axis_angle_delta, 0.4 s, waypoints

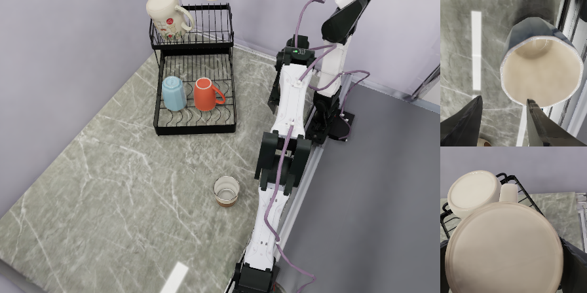R 451 -342 475, 95 3 -31, 0 -100 -9, 79. L 126 -168 162, 4 -31 -95, -100 -10 -1, 39. Camera 32 390 862, 25 -44 -86, -88 -47 -1

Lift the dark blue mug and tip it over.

right position: 0.3 -0.1 -0.6; rotation: 0.37 0.92 -0.12 1.0; gripper: 3.8
left position: -0.1 0.1 0.0; rotation: -0.99 0.11 0.06 0.3; gripper: 4.0
